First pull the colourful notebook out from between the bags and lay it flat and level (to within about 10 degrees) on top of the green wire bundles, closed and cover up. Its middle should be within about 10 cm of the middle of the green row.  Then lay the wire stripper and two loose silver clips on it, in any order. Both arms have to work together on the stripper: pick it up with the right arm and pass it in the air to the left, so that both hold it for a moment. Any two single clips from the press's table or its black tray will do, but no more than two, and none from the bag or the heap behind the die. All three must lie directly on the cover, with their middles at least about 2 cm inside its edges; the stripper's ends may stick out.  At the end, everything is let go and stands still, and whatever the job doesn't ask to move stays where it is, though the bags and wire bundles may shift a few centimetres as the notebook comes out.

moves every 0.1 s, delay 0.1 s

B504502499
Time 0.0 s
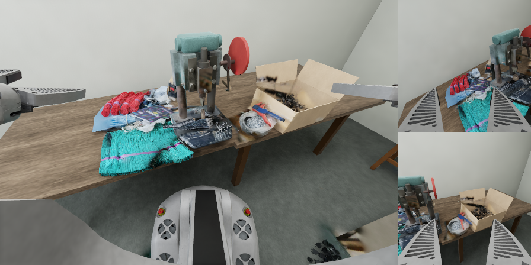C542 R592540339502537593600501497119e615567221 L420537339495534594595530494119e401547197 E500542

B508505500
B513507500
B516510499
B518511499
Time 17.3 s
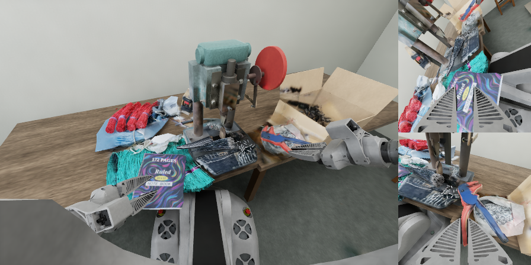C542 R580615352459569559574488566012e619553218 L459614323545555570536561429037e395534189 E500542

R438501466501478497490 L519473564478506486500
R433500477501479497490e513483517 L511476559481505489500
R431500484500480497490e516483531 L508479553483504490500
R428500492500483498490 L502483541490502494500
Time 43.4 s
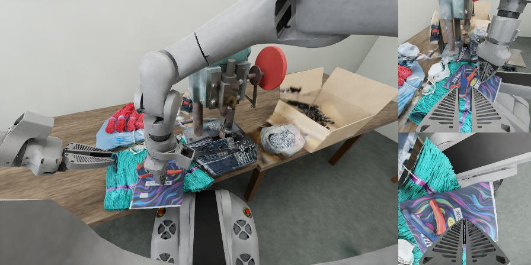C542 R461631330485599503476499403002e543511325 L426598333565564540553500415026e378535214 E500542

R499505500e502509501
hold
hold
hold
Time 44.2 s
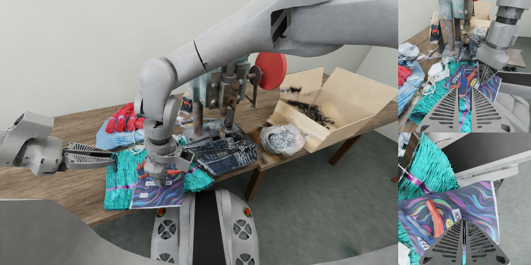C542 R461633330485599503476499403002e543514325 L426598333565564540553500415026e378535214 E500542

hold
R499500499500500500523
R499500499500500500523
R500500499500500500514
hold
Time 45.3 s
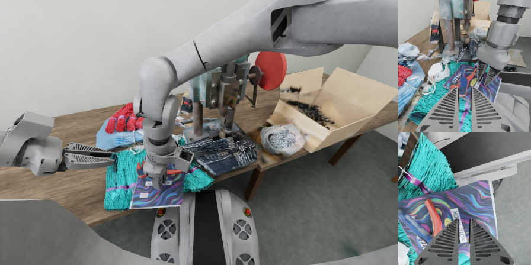C542 R460632329485599502476499403022e544512325 L426598333565564540553500415026e378535214 E500542

R517459503
R535461505
R549469505
R556474504e558483499
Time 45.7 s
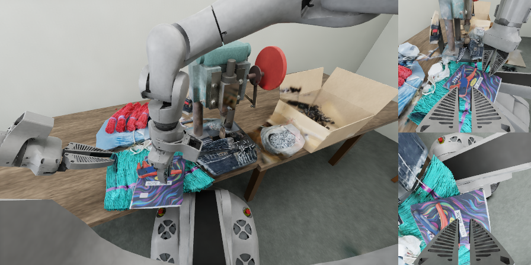C542 R469619328485599502476499403022e552503325 L426598333565564540553500415026e378535214 E500542

R557476503e560488495
R549481503
R541483504
R528488504
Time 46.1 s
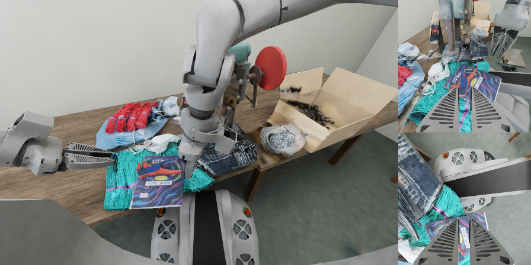C542 R489611328485599502476499403022e572498324 L426598333565564540553500415026e378535214 E500542

R518492503
R509496502
R505498502
R502500502
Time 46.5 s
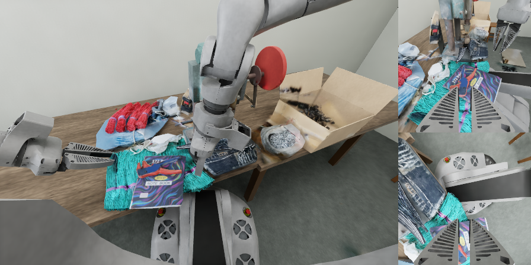C542 R495609328484599503476499403022e579497322 L426598333565564540553500415026e378535214 E500542

R502500502
R502500502
R502500502
R502500501
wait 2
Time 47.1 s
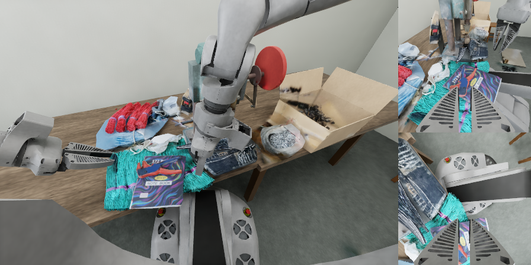C542 R495608328485599503476499403022e579497322 L426598333565564540553500415026e378535214 E500542

hold
hold
hold
hold
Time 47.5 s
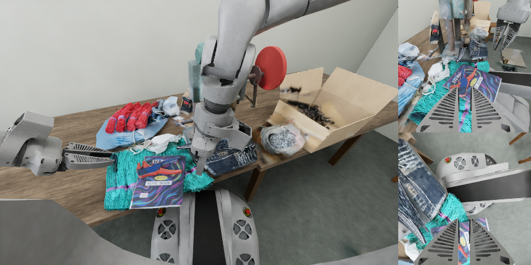C542 R495609328485599503476499403022e579496322 L426598333565564540553500415026e378535214 E500542

hold
hold
hold
hold
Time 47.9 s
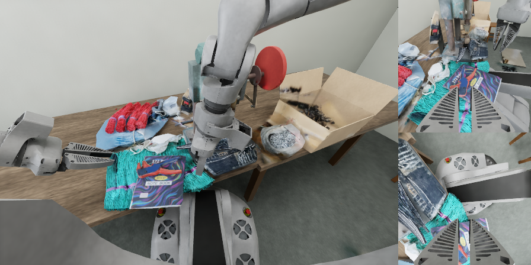C542 R495609328485599503476499403022e579496322 L426598333565564540553500415026e378535214 E500542

hold
hold
hold
hold
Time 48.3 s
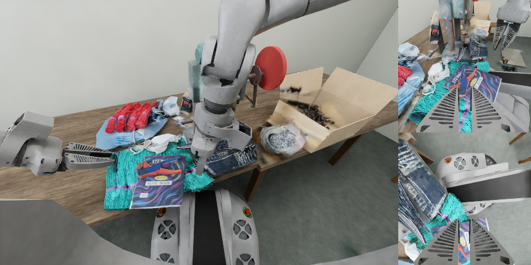C542 R495609328485599503476499403022e579496322 L426598333565564540553500415026e378535214 E500542

done
